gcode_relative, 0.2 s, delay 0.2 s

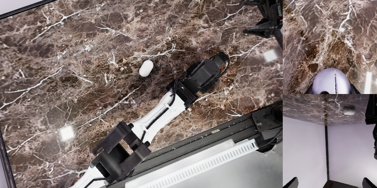R 330 -330 193, 32 89 -34, -94 34 3, 89. L 245 -225 19, 27 -70 -66, -93 -36 0, 48. Camera 126 91 766, 17 -7 -98, -37 -93 0

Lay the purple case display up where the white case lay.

T1 G91 G1 X0.0 Y0.0 Z0.0 A0.0 B0.0 C0.0 S89.6
T2 G91 G1 X-0.4 Y-0.2 Z0.0 A0.0 B0.0 C0.0 S70.4
